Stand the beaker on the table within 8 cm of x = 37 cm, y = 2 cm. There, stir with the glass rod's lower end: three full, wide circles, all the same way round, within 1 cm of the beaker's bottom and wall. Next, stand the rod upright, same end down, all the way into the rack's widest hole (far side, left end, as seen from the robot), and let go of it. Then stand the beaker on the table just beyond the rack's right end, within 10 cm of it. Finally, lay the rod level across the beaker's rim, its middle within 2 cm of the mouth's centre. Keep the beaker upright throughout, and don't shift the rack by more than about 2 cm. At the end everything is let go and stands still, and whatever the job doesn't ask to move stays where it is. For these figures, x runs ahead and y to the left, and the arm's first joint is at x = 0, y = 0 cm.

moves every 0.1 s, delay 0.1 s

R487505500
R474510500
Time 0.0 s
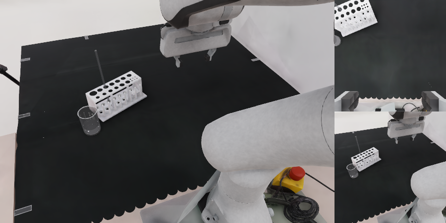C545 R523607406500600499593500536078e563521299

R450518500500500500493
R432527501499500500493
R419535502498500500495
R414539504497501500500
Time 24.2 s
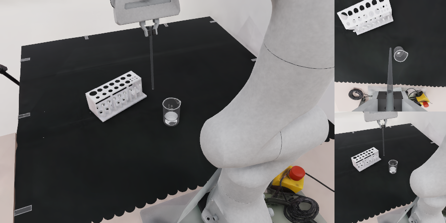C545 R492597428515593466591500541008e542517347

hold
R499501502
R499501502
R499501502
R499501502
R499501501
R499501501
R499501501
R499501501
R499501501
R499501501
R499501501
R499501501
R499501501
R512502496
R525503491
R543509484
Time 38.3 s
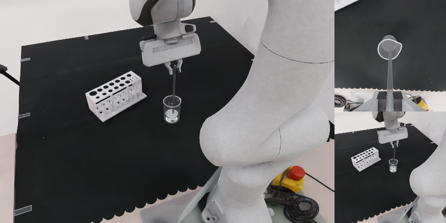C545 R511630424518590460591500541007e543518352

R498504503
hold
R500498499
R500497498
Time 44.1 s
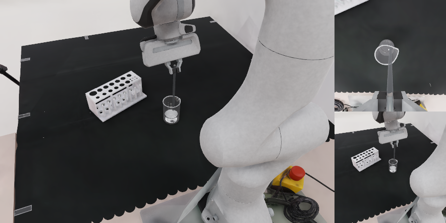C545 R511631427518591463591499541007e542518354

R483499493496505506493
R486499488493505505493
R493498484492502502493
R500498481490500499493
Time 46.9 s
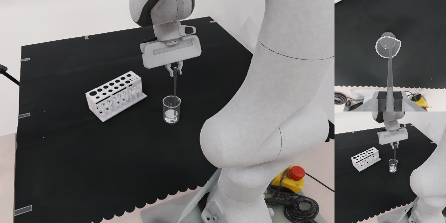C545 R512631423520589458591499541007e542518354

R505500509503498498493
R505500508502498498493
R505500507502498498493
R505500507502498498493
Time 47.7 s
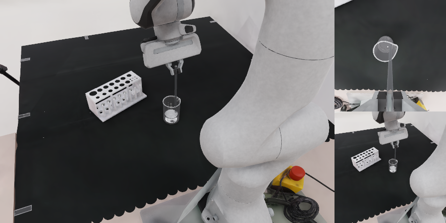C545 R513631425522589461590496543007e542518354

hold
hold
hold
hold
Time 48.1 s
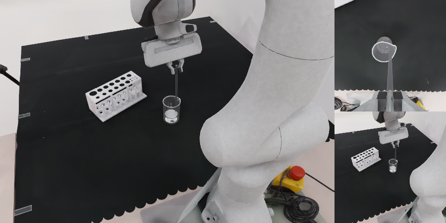C545 R513631426522590461590496543007e542518354

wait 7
R497487499499500501493
R494473497498501502493
R491452495498502503493
R489435492497503504493
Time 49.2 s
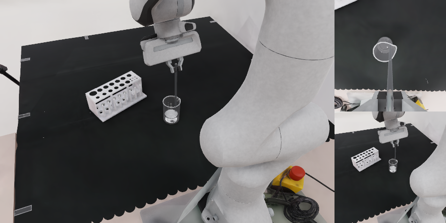C545 R512627427523589460590496543007e543518352

R489419490498503505493
R490409490499503505493
R470420494499505505493
R449435499499508506493
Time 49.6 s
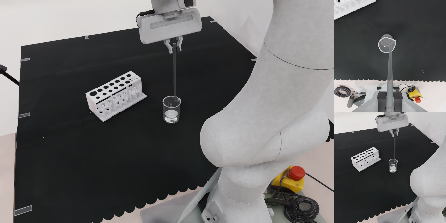C545 R510604427521589460591497540007e543516347

R426462504498511505493
R413484508497512505493
R406500512495512504493
R404509515494513504493
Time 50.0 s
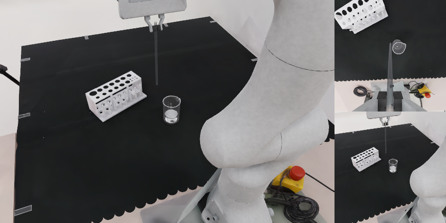C545 R489593428513591461595499530007e541518349

R403511518494514504493
R403510520494514505493
R405508520495513505493
R406507519496513505493
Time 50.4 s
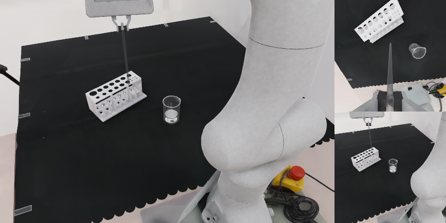C545 R463597432506590457599502516007e532524363

R413510517497512505493
R420513514497511505493
R438517510497508504493
R454519506497506504493
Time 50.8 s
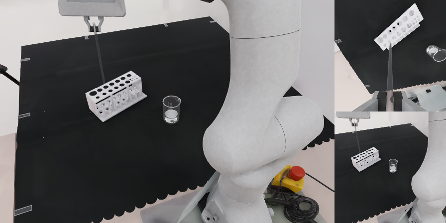C545 R442601437499590457600503505007e524533373

R470513503497503503493
R480506500497502503493
R486499498498501503493
R487495496498501503493
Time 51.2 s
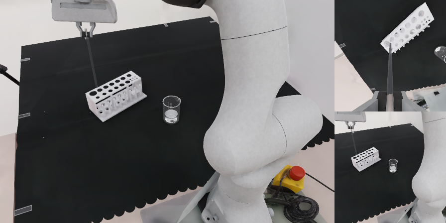C545 R437605439498590456600504503007e520537377

R488495494498501503493
R489496494498501503493
R491498494
R494499496
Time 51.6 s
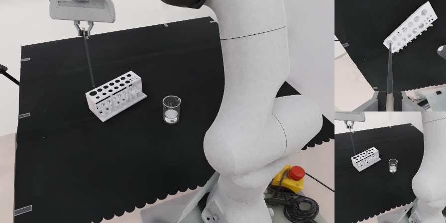C545 R435604438495589455600506502007e520538377

R497500499
hold
R501501502
R501501502
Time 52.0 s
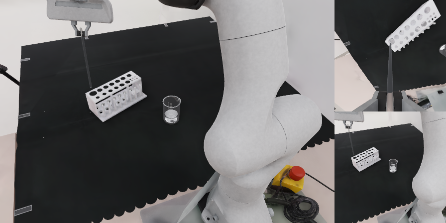C545 R434604437495589455600507502007e519538377

hold
hold
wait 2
R499514500
R498528501
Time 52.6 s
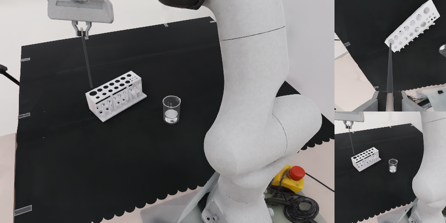C545 R434604438495589455600506501007e519538378

R499544501
R501556500
R504558498
R506553497
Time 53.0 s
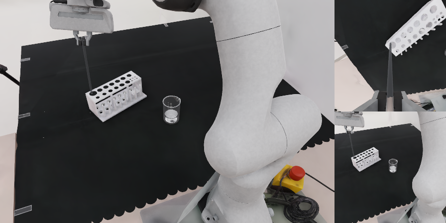C545 R433618439494589454600507500007e517541380

R507541496
R508531494
R508517495
R508508495501497500493
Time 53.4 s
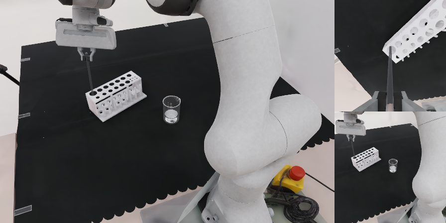C545 R433630438494588453600507500007e516544382

R507502496501497500493
R506500497502497500493
R506500497
R506500497
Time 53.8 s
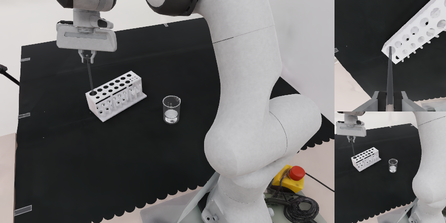C545 R433630438494588453600507501007e516544382

R506500497
R506499497
R506497497
R505496498
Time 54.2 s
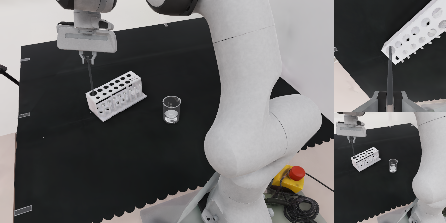C545 R434631437494588453600507502007e516544382

R504496499
R502497500
hold
hold
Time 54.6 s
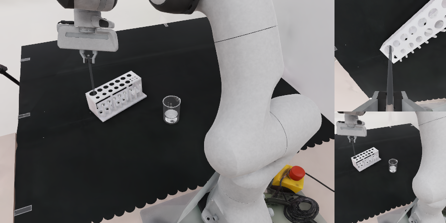C545 R435629437495589454600507503007e517542381

R499503501
R499503501
R499502501
R499501501
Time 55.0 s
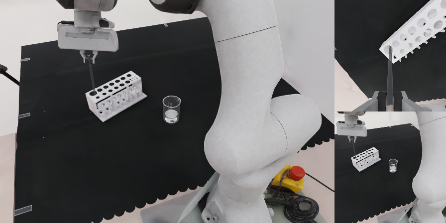C545 R435630437495589455600507503007e517542381

R498501501
R498501501
R498501501
R498501501
R499501501
R499501501
R499501501
R498503501
R498505502
R498506502
R498507502
R498508501
R498508501
R498507501
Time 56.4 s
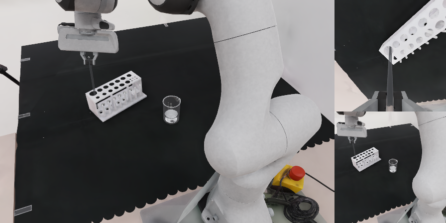C545 R435632437495589455600507503007e517543381

R498507502
R498505502
R498504502
R498503502
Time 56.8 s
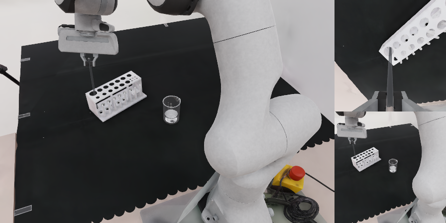C545 R435633437495589455600507502007e516543381

R498503502
R499503502
R499503502
R499503502
R499503502
R499503501
R499503501
R499503501
R499503500
R499503500
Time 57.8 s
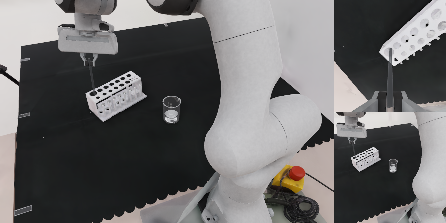C545 R434633438495589455600507502007e516544381

R500503499
R500503499
R500503499499500500540
R500503499499500500540
R500502499499500500540
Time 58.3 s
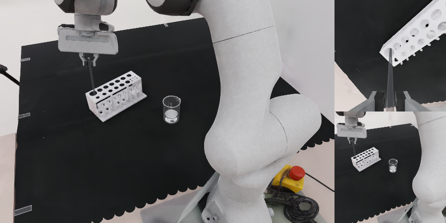C545 R434634438495589454600507502035e516544382

R500499499500500500527
R500495500500500500510
R500493500500500500506
R501493500
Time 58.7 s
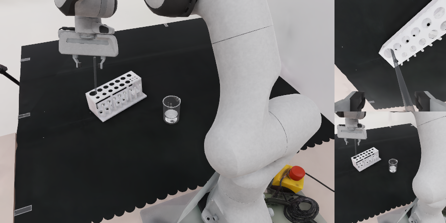C545 R434635438495589454600507502061e516545382

R502495498
R503497497
R504484497
R504470497
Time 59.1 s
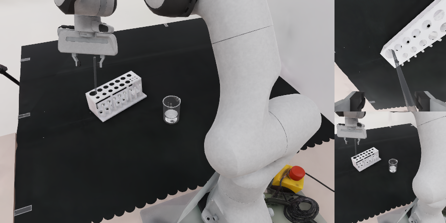C545 R434634438495589454600507503061e516544382

R518460494502494501500
R531453491505489503500
R553472484509479505495
R573494476511471506495
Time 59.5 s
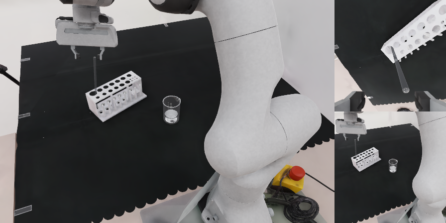C545 R437623438497590457599509513059e519539378

R586515470513467506494
R591527466514465507500
R592531463514464507495
R592530462515464508500
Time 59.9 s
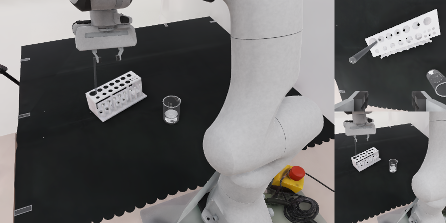C545 R459629434504595469587512547049e528528367

R591528463516464508500
R590527464516464508500
R589529465516464507495
R586531466516465507495
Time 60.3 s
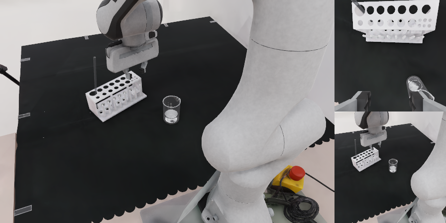C545 R483638426504599484562510578046e537520355

R576533469514470506494
R566534472512474505500
R548531479509482503500
R533528485507488502500
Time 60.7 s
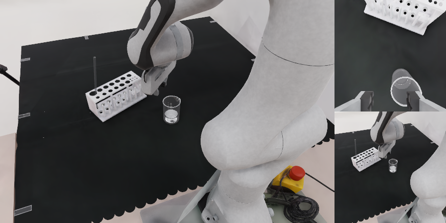C545 R502649420501600496537504593041e541517349

R520517491505494501500
R512510495503497501500
R508506498
R507504499
